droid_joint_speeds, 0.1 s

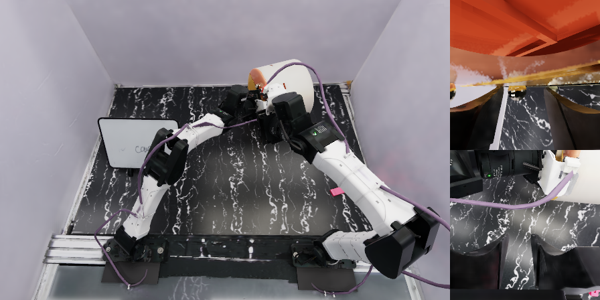R joints 32 79 75 -36 6 6, 333 -110 245, 71 31 -63, 40 -91 0, 33. L joints -36 140 114 3 10 57, 554 -94 122, 64 -67 -38, -65 -20 -74, 63. Camera -101 -6 865, 50 3 -87, 3 -100 -2

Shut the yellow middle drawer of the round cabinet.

[0.00, 0.00, -0.01, 0.01, 0.00, 0.00, 0.62, 0.00, 0.01, 0.00, 0.00, 0.00, 0.00, 0.27]
